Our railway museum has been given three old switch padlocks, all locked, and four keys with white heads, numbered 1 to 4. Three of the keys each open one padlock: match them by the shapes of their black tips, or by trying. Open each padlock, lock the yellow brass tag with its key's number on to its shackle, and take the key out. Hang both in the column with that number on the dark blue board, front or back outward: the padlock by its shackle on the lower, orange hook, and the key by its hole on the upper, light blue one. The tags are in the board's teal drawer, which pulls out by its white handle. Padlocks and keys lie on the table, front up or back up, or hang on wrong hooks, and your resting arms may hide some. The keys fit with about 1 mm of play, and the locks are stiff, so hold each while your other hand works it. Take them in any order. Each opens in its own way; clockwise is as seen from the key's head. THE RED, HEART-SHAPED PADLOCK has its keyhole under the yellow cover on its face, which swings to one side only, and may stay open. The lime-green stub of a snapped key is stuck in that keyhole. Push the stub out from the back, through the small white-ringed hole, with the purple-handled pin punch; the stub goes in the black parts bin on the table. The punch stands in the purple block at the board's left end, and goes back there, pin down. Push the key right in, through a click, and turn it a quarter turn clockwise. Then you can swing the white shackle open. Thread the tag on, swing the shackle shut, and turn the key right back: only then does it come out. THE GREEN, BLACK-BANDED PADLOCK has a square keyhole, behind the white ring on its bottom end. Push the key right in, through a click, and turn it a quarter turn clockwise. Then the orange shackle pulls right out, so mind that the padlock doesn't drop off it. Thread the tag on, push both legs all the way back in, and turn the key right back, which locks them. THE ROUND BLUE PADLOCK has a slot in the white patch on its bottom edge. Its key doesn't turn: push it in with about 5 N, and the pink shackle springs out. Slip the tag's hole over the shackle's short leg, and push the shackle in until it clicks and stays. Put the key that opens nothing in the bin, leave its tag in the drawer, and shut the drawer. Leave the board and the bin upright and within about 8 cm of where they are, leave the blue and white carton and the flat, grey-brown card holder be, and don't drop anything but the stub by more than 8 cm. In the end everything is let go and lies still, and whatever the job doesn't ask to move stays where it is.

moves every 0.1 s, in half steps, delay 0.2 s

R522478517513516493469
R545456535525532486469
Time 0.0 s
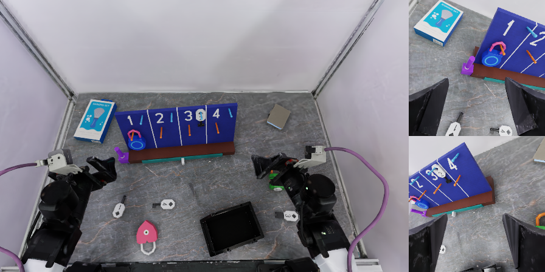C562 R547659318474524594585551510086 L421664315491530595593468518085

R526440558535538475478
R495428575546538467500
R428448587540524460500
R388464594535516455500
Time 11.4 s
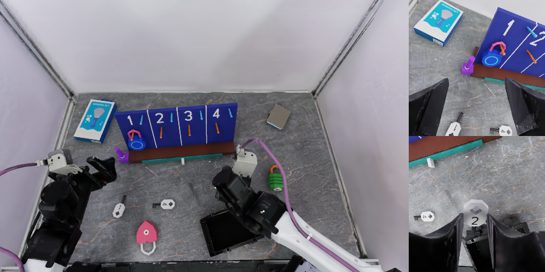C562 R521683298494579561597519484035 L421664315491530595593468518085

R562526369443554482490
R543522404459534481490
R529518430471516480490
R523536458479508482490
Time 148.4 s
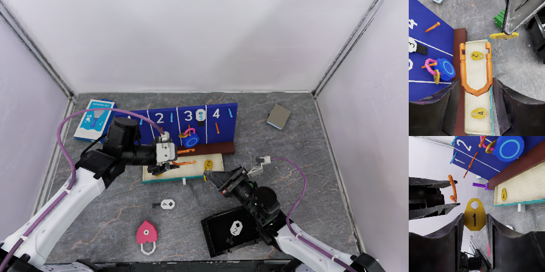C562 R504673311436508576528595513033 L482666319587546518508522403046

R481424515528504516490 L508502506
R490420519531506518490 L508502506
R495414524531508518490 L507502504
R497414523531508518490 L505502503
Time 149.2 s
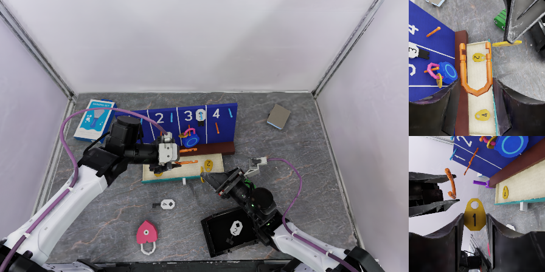C562 R501673311435508576527595514033 L483666319587546516506524403046

R496436511524504513490
R499456504516502509490
R500474500512500506490
R500488498505498503490
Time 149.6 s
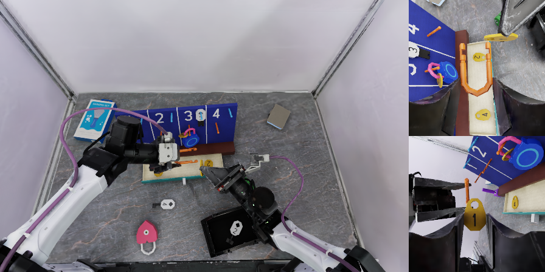C562 R501666313437497578522595522033 L483666320587547517506524403046

R500494498
hold
R500504498
R500504498
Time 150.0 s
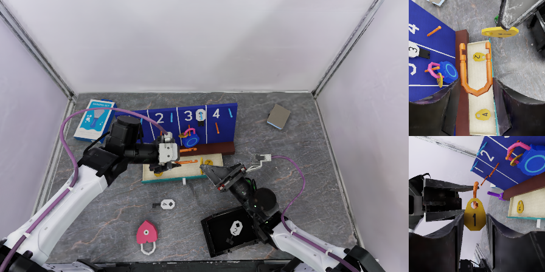C562 R501663313438494578521595524033 L483666320587547517506524403046

R500504498
R498504499
R498504499
R498504499
R498504499
R500504498
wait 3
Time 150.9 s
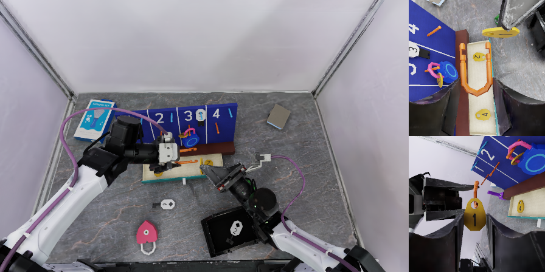C562 R501663313437494577521595525033 L483666320587547517506524403046

R497506503499496502490
R493510506499490504490
R490510509501488506490
R496498507504492507490
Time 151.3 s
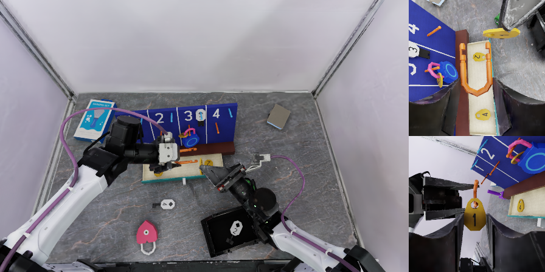C562 R500665313435495576521595524033 L483666320587547517506524403046

R499482502506494509490
R500470500509498510490
R502472501508500508490
R503474503508500508490
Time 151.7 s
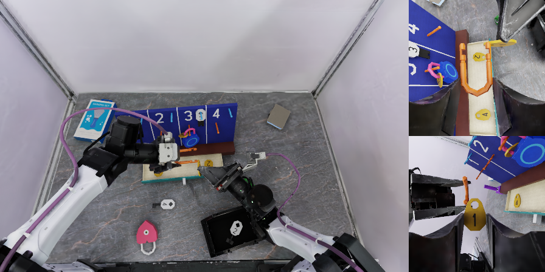C562 R499668313432497574520595522033 L483666320587547517506524403046

R503474503508500508490
R503474503508500508490
R502476501508500506490
R502480500507502504490 L499504496
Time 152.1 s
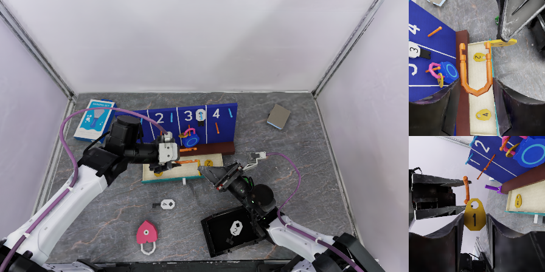C562 R499668313432496574519595523033 L483665320587546517506525403046

R500482500505500505490 L499506496
R500488500 L499506494
R500506498 L499506496
R500520498495500495490 L499506496
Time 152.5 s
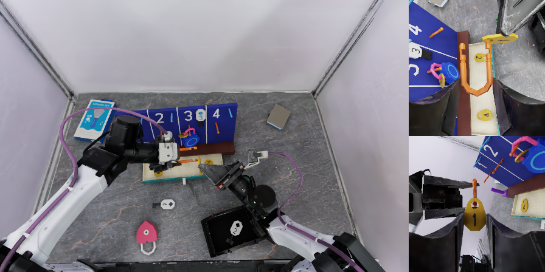C562 R499663314433489573514595528033 L483665320587546517506525403046

R500522500494502493490 L499504496
R500522500494502493490 L500504498
R500522500494500493490 L500504498
R502520500495502495490 L500504498
R502516500495502495490 L500504498
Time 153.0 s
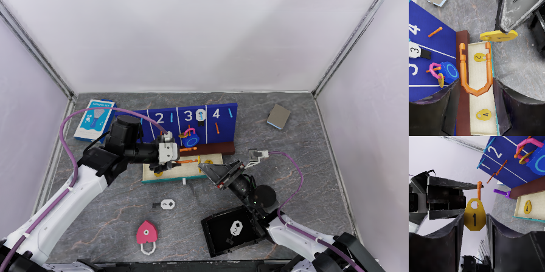C562 R499663314433489573515595527033 L483666320587547517506524403046

R501514498
R502510500
R504504499
hold
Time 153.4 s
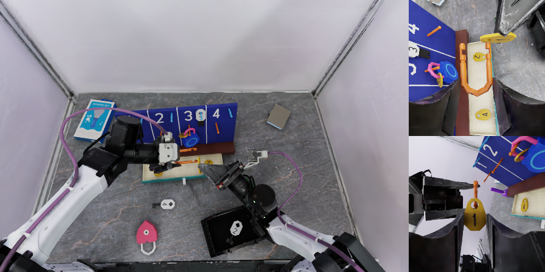C562 R499665314433492573516595525033 L483666320587547517506524403046

hold
hold
hold
R502504500
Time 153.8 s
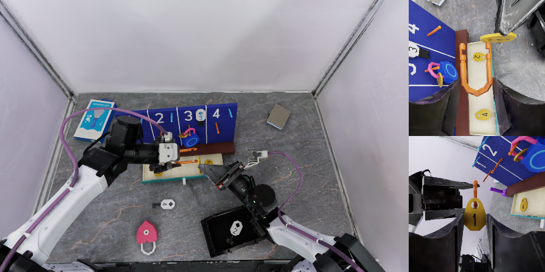C562 R499664314433492573517595526033 L483666320587547517506524403046

hold
hold
hold
hold
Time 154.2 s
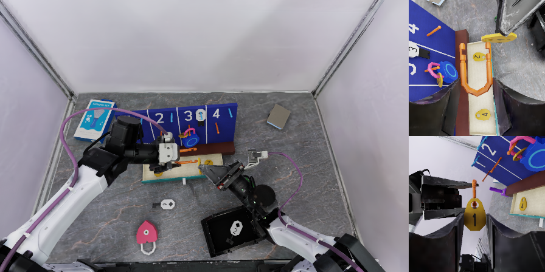C562 R499665314433493574517595525033 L483666320587547517506524403046

R496500501
R492500500
R488500501
R482502500
R478502501
R476502503
R481498505
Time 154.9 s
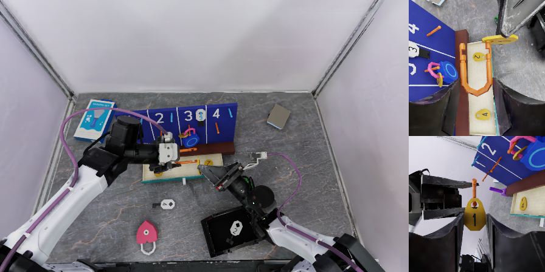C562 R498666313433493574517595525033 L483666320587547517506524403046

R485496506 L500494502
R487494505 L500494502
R487494505 L502494501
R487494505 L502494501
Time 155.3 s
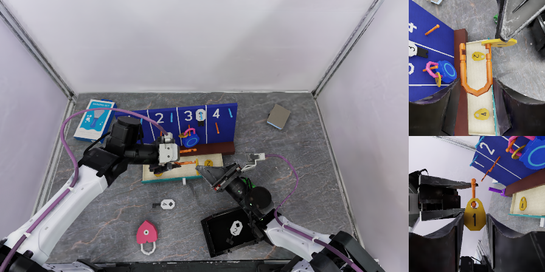C562 R497666313434493575517595524033 L482667319587547516506523403046

R487494505 L500494502
R488494503 L500494502
R492494502 L502494501
R496494501 L502494501
R498494500 L502494501
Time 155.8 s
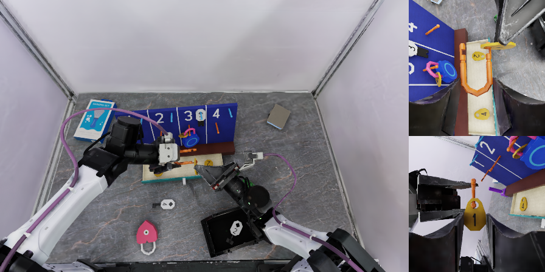C562 R496666314433493574518595524033 L482667319586547517506523403046

R500494500 L502496501
R500494500 L502496500
R500496500 L502496500
R500496500
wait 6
R492500500
R485500499
R481502498
R481506498
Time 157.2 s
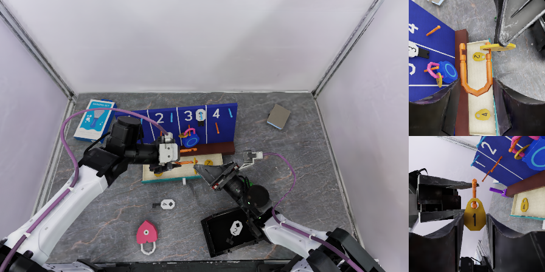C562 R495666314433492574517595526033 L483666320587547517506524403046

R484506502
R484504502
R486504503
R495502503
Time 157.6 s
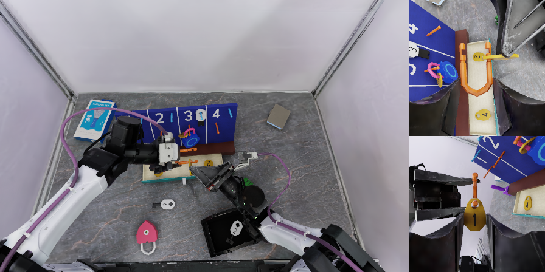C562 R491666313432492573517595525033 L483666320587547517506524403046

R499502504
R501502504
R501502504
R503502503
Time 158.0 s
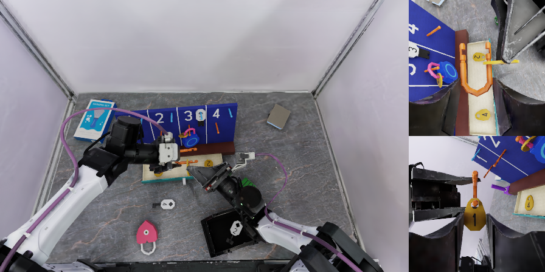C562 R490666313432492573516595526033 L483666320587547517506524403046

R503502503
R503502503
hold
hold
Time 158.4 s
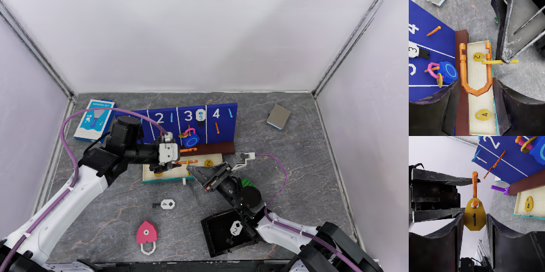C562 R491666313433492574517595526033 L483666320587547517506524403046

hold
hold
R500502498500498500516
R500502500500498500516
R500502500500498500515
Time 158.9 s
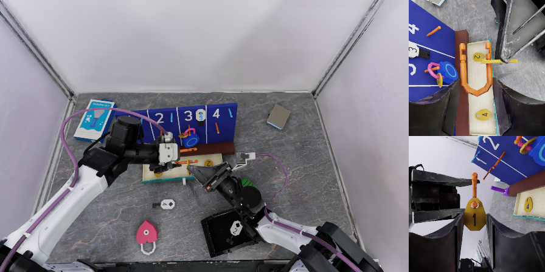C562 R491667313433492574517595526040 L483666320587547517506524403046

R500500498
hold
hold
hold
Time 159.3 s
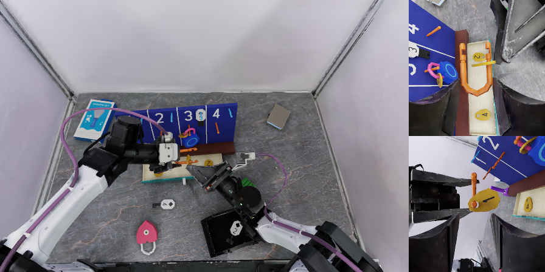C562 R491667313433492574517595526048 L483666320587547517506524403046

hold
R511502485
R522504472
R534506459
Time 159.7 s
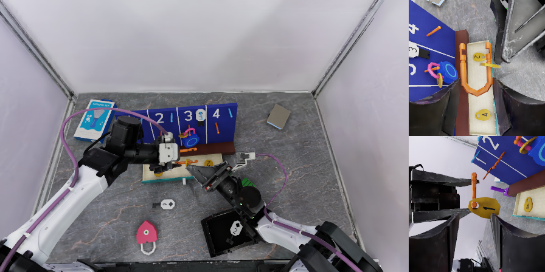C562 R491667313433492574517595526048 L483666320587547517506524403046

R542508449
R518522436505478487532
R493540426510458473532
R519600430509442440523
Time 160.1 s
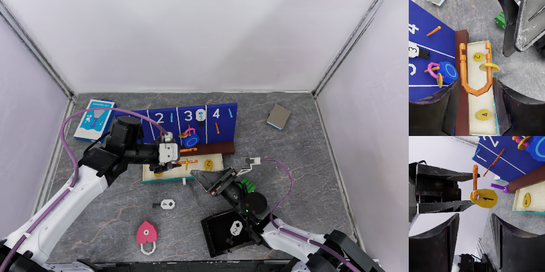C562 R495666308432491573516595527057 L483666320587547517506524403046

R557664437506436410500
R625664473509456397500
R665640493512472399500
R669608494512480399500
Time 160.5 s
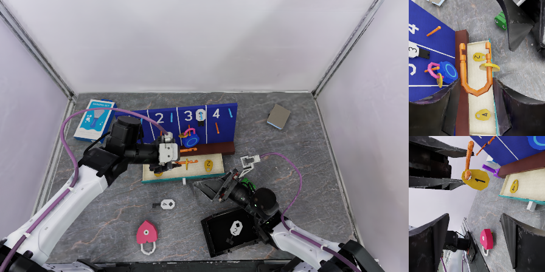C562 R502677305419509558538584540080 L483666320587547517506524403046

R656584491510480399500
R631576480497474398500
R625580471486476394500
R613580464472476396500
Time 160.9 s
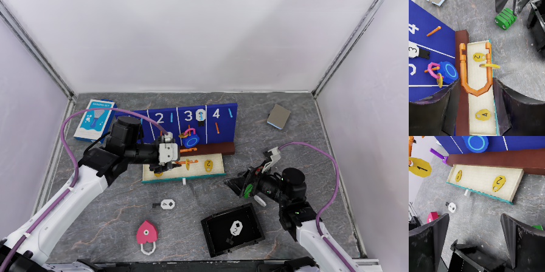C562 R528684312430536561570551550080 L483666320587547517506524403046

R604578462464480397500
R588580455452478400500
R578576447445478404500
R557572436436476408500
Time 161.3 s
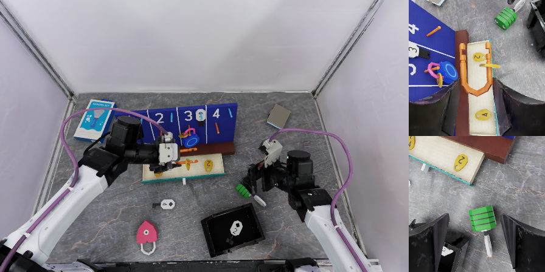C562 R542689314449568553582519554080 L483666320587547517506524403046

R549566429432476411500
R525558439435478423500
R509552449439478432500
R488542468454480451500
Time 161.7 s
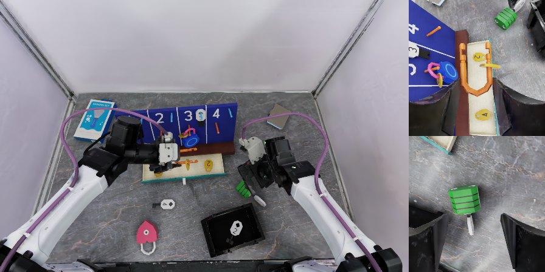C562 R544697312475593528577501563080 L483666320587547517506524403046

R477536481467482464500
R493520477478490476500
R508508473484496483500
R522502470487500487500
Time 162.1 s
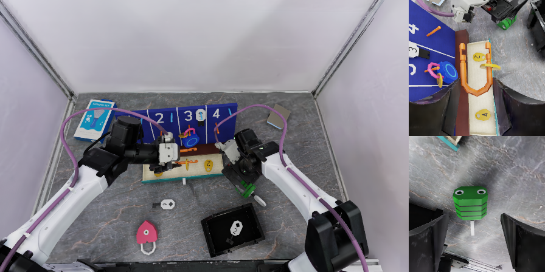C562 R537703313489599512569499572080 L483666320587547517506524403046

R524500470487502489500
R520500473488502491500
R520500473488502491500
R519500475488502491500
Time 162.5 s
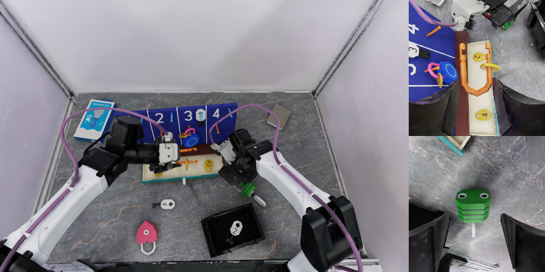C562 R537703312490599511569498573080 L483666320587547517506524403046

R514500480490502494500
R509500488493502496500
R504502493
R503502497
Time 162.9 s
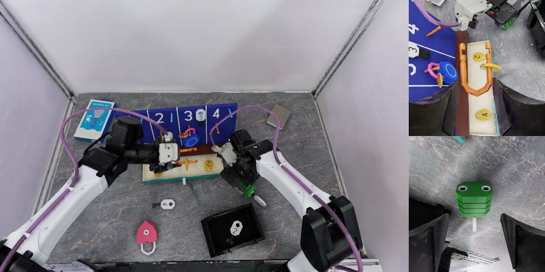C562 R539703309494600506569499573080 L483666320587547517506524403046

hold
hold
hold
hold
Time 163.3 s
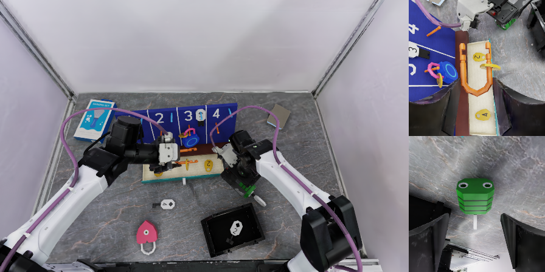C562 R539703309495600506569500572080 L483666320587547517506524403046

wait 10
R499520502
R499536502502502501500
R499540502
R503546495
R503542495
R503538495
